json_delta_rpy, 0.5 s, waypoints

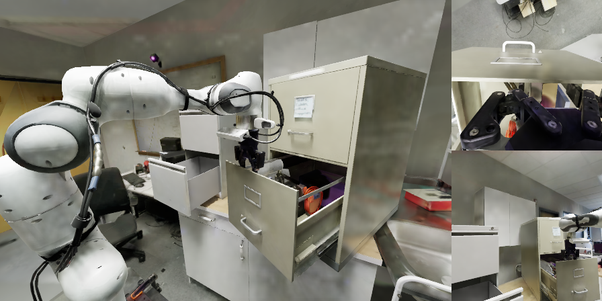R 444 -241 403, 1 2 -100, 41 91 2, 65. Camera -86 -492 638, 81 53 -24, 54 -84 -5

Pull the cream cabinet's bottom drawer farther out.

{"arm": {"position": {"x": -55.7, "y": 24.5, "z": -2.4}, "rotation": {"roll": -1.1, "pitch": 0.2, "yaw": -0.9}}}
